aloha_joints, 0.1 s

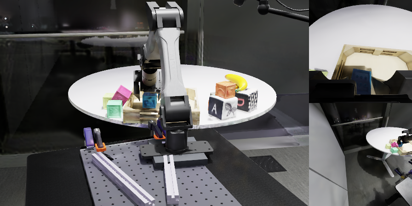R joints 2 119 66 11 6 6, 496 5 37, 74 -8 -66, -11 -99 0, 74. Camera -850 197 493, 93 -15 -33, -16 -99 0
[0.039, 2.075, 1.157, 0.187, 0.111, 0.096, 1.00]

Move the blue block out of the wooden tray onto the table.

[0.039, 2.075, 1.157, 0.188, 0.111, 0.094, 0.46]
